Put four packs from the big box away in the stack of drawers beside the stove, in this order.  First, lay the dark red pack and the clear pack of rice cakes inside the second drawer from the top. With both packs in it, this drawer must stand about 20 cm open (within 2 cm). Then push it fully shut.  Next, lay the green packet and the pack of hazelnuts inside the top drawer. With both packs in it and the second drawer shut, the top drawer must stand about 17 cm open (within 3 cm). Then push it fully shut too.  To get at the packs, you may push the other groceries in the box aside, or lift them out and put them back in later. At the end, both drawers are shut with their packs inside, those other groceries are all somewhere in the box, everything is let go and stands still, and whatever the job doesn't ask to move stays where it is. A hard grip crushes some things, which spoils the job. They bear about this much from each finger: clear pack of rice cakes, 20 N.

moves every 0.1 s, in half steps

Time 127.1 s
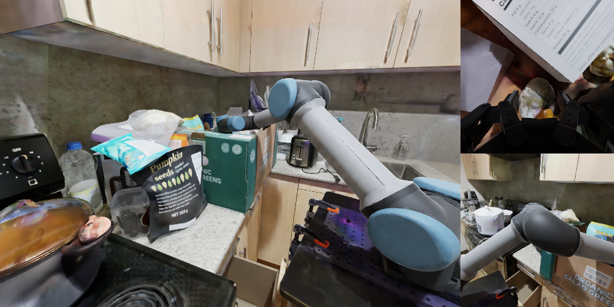C519 R506609496523596487424510435055

R500498500500500500490
hold
hold
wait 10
R499498502500500500509
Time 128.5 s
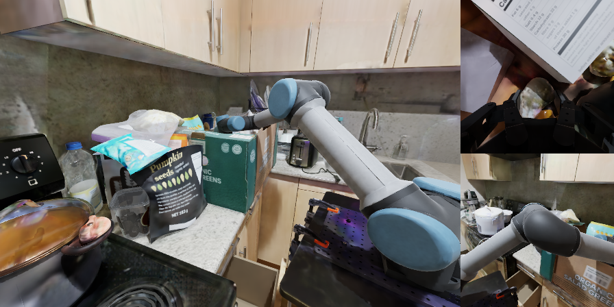C519 R506609496523596487424510435049

R499496502500500500509
R499498502500500500509
R499500502500500500509
R499500502500500500492
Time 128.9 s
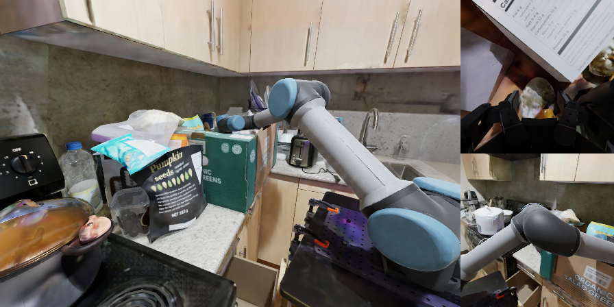C519 R506609496523596487424510435058

R500502500500500500490
R500502500500500500490
R500504500500500500490
hold
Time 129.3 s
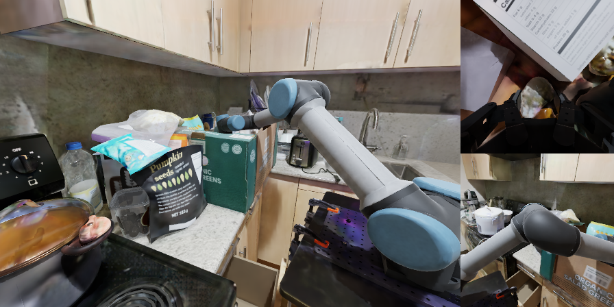C519 R506608496523596487424510435048

hold
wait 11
R501500498500500500509
R501500498500500500509
R501500498500500500509
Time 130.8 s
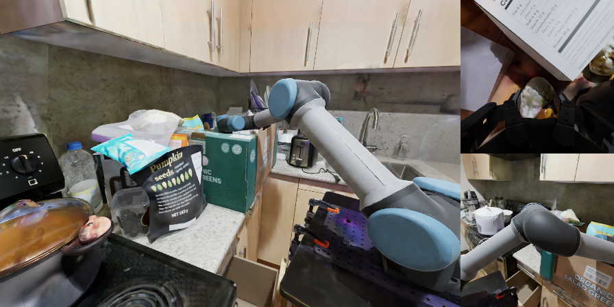C519 R506609496523596487424510435052

R501500498500500500509
R501500498500500500491
R500498500500500500490
R500498500500500500490
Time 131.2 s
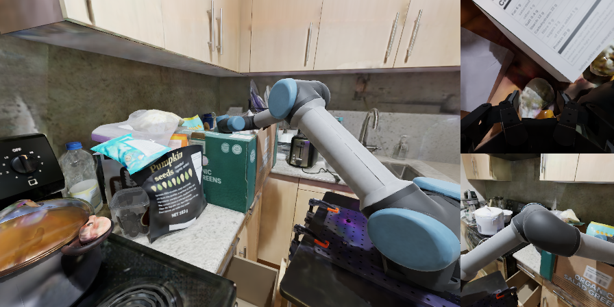C519 R506609496523596487424510435053

R500496500500500500490
hold
hold
hold
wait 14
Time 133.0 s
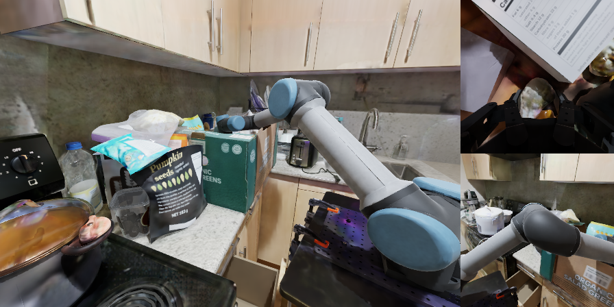C519 R506609496523596487424510435047

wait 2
R501488503
R501474503
R503450503503498503500
R505428504506494506500
R506404502511490512500
